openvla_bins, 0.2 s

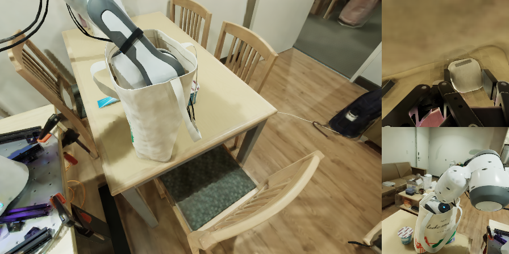R -101 61 696, 26 78 56, -40 62 -67, 44. Camera 605, 1 -62 -78

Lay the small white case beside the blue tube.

126 118 121 134 137 136 12
